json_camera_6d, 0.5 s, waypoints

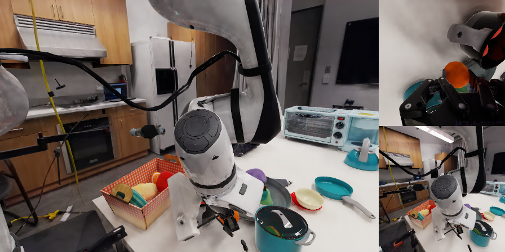R 98 234 501, 26 67 69, -24 -65 72, 47. Camera 433, -3 -96 -26
{"arm": {"position": [0.098, 0.234, 0.501], "rotation": [-0.936, 0.352, 0.003, -0.242, -0.650, 0.720], "gripper": 0.047}}

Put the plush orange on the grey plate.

{"arm": {"position": [0.097, 0.162, 0.504], "rotation": [-0.953, 0.300, -0.034, -0.205, -0.560, 0.803], "gripper": 0.007}}
